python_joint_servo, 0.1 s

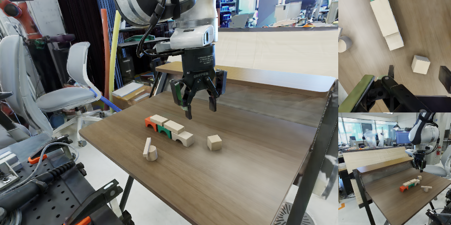R joints 6 35 -16 -107 11 142 93, 624 -110 104, -1 -3 -100, 94 -33 0, 69. Camera 283 -398 334, 57 69 -45, 74 -67 -10
arm.servo_j([0.101, 0.619, -0.281, -1.873, 0.196, 2.478, 1.623])
arm.gripper.move(0.069)

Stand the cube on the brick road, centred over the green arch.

arm.servo_j([0.041, 0.722, -0.277, -1.776, 0.279, 2.479, 1.700])
arm.gripper.move(0.068)
